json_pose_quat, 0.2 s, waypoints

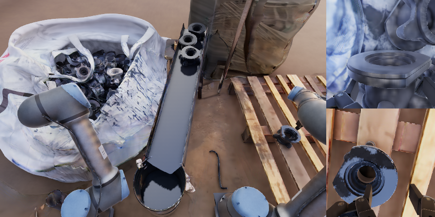R 414 -844 271, -2 3 -100, 17 -98 -3, 54. L 542 461 81, -21 -26 -94, -70 -63 33, 88. Camera -123 -14 1148, 63 0 -78, -2 -100 -2
{"right": {"position": [0.414, -0.844, 0.271], "rotation": [0.017, -0.996, -0.086, 0.008], "gripper": 0.054}, "left": {"position": [0.542, 0.461, 0.081], "rotation": [0.164, 0.901, -0.399, -0.044], "gripper": 0.088}}

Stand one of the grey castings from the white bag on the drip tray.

{"right": {"position": [0.413, -0.844, 0.271], "rotation": [0.018, -0.996, -0.086, 0.009]}, "left": {"position": [0.537, 0.456, 0.068], "rotation": [0.166, 0.901, -0.398, -0.044]}}
